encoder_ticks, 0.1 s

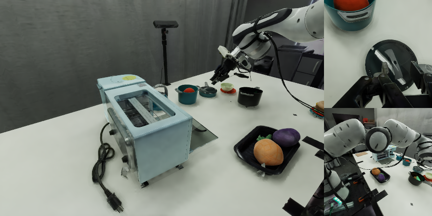R joints -18 64 -6 -52 48 126 79, 833 -216 92, 45 39 -80, 78 -61 14, 36. Camera 272 563 457, 70 -49 -52, -59 -81 -3
1838,2780,1977,1452,2599,3481,2951,36

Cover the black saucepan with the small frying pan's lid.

1842,2799,1976,1476,2597,3481,2961,36
